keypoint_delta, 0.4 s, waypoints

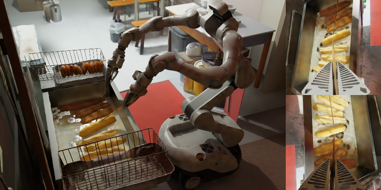R -242 1085 1750, -39 85 -35, -85 -48 -21, 12. L -99 1046 1428, -53 85 2, 78 48 40, 12. Base. Camera 1173, 0 56 83, 100 0 0

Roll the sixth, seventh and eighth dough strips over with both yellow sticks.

R498468488489494498510505503 L513495461493496494511507504 B500500500
